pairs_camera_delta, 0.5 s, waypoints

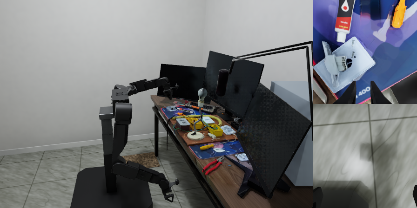R 99 668 1709, 37 84 39, 18 34 -92, 99. L 130 -51 2144, 34 91 23, -30 33 -89, 16. Base. Camera 815, 0 -94 -34

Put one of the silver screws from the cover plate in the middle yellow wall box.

L: position x=+0 y=+0 z=+0 grip=-1 | base forward=+24 left=-7 turn_left=+0.2
